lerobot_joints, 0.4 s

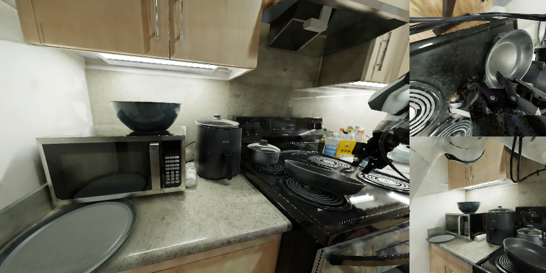R joints -45 29 -9 -93 30 100 -31, 444 -409 101, 16 50 -85, 50 70 50, 50. Camera 262 427 337, 88 -42 -21, -42 -91 3
{"j1.pos": -45.4, "j2.pos": 28.7, "j3.pos": -9.1, "j4.pos": -93.2, "j5.pos": 30.1, "j6.pos": 100.1, "j7.pos": -31.1, "grip.pos": 57}

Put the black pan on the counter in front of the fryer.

{"j1.pos": -45.7, "j2.pos": 31.5, "j3.pos": -8.8, "j4.pos": -88.8, "j5.pos": 30.3, "j6.pos": 98.0, "j7.pos": -31.7, "grip.pos": 57}
